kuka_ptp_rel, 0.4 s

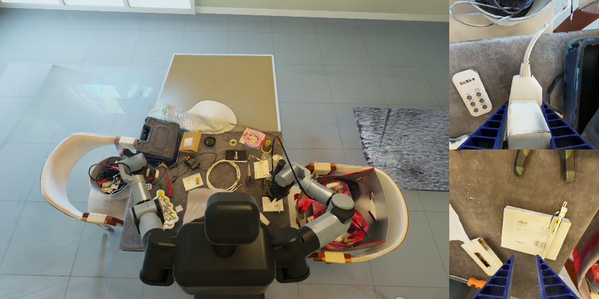R joints -49 -70 56 -102 -83 75 -60, 298 -272 79, -8 13 -99, 19 -97 -14, 32. L joints -45 31 26 -50 12 80 30, 492 461 60, 26 12 -96, 96 -14 24, 45. Camera -90 -9 1401, 47 0 -88, -2 -100 -1

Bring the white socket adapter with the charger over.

R: PTP_REL {A1 3.15, A2 -5.06, A3 -1.52, A4 -12.28, A5 6.69, A6 -7.66, A7 1.69}
R: GRIP(40.2)
L: PTP_REL {A1 4.10, A2 -2.11, A3 0.58, A4 -13.58, A5 -0.52, A6 7.63, A7 -4.10}
L: GRIP(0.0)
